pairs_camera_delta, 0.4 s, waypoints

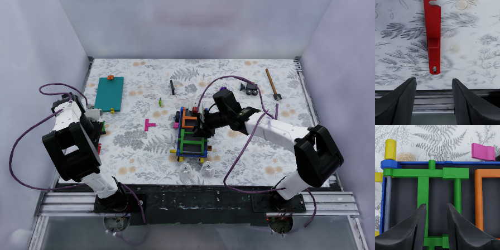R 26 27 920, -84 24 48, 6 -85 52, 20. L -392 94 955, 1 51 86, 100 5 -4, 35. Camera 937, -1 -50 -86

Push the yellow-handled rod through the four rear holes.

R: position x=+18 y=-3 z=+32 rotation rx=-8.6 ry=+9.9 rz=-7.3 grip=-1 | L: grip=+1
